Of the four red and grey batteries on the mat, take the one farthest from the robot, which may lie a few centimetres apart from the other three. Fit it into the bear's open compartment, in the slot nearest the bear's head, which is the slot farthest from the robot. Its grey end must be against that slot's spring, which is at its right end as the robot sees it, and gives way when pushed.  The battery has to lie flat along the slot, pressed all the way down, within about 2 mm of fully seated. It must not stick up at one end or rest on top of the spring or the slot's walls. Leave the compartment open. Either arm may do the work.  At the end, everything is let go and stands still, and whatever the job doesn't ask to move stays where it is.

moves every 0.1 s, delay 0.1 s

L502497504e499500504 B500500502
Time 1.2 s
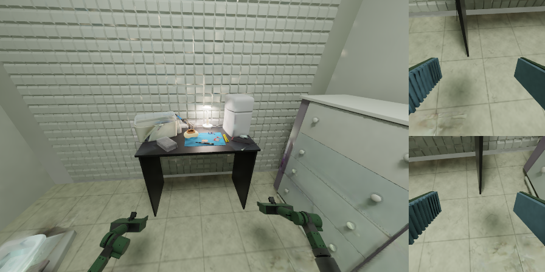C527 R597692390497569573600504501086e606656255 L400707375499569573600500501086e397657239 E500528

L508483517501504500500e496499517
R498500501 L517468531501508500500e492497532
L525452542501511500500e488493548
L532439547501515501500e486488559
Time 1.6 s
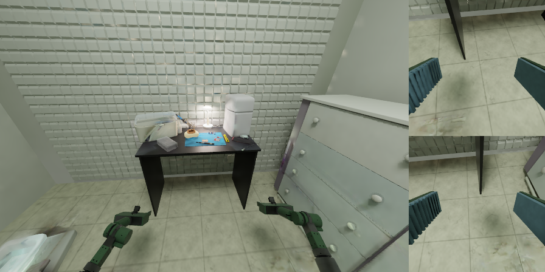C527 R597692390497569573600504501086e606656255 L404702381503570571600500495086e395657245 E500528

L537426547500519502500e483481568
L541416542500522504500e481472574
L541408533501525507500e480463575
L539405521501529510500e479454574
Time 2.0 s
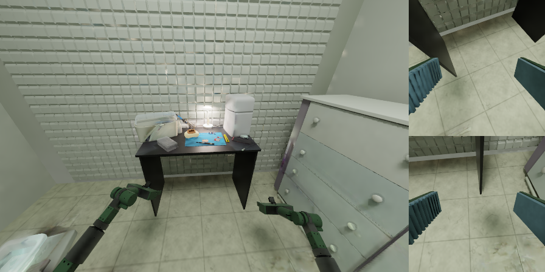C527 R597692390497569573600504501086e606656255 L420674399521572567595503468086e388649273 E500528

L534404509502531513500e479445570
L526407496502530515500e480439563
L516413485501529517500e481436555
L507421478501528518500e482435546
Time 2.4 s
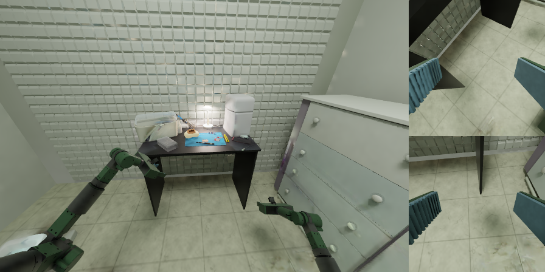C527 R597692390497569573600504501086e606656255 L436631401535579551564520426086e378623305 E500528

L500431475501526518500e483437536
L494442474501522517500e485443527
L491453476501518514500e488453518
L492466482501513511500e491466511
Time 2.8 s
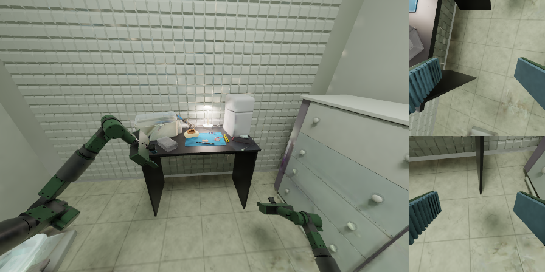C527 R597692390497569573600504501086e606656255 L436607392531587539530530409086e372600319 E500528

L495479489501507506500e495480506
L498491496501503502500e498493502
L500497499
L501498500
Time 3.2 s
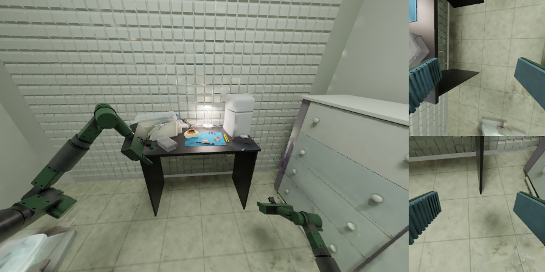C527 R597692390497569573600504501086e606656255 L433598387526590536515533407086e369591322 E500528

L501498500
L500498499
L501498499
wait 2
B505499498
B509497497
B514496495
B517495495
B517494495
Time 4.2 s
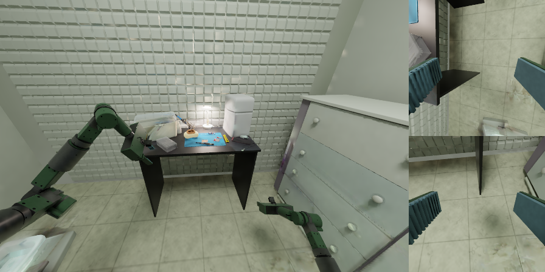C527 R597692391497569573600504501086e606656255 L434598387526590536515533407086e370591323 E500528

B518494494
B517494494
B518494494
B518494494
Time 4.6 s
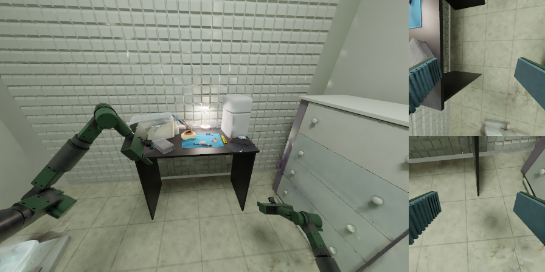C527 R601693389497569573600504500086e609657254 L437598386527590536514533407086e373592323 E500528

B518494495
B517493495
B517493495
B517494494
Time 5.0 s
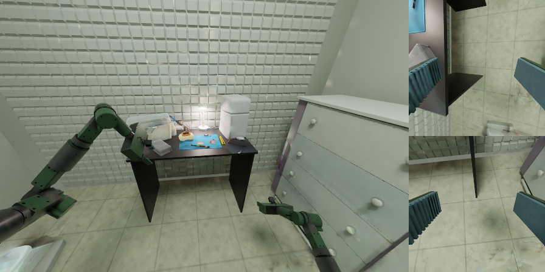C527 R596693390497569573600504500086e605657255 L433599387527590536514533407086e369592323 E500528

B518494494
B518494494
B518494494
B518494495
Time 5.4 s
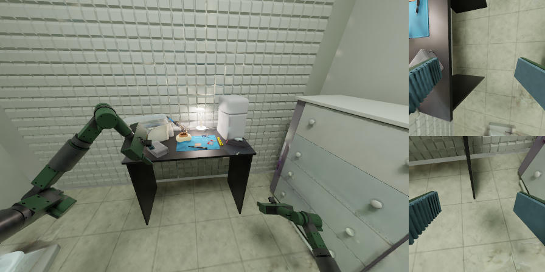C527 R597693391497569573600504501086e606657256 L434599388526590536514533407086e370592324 E500528

B517494495
B517494495
B517494494
B517494494
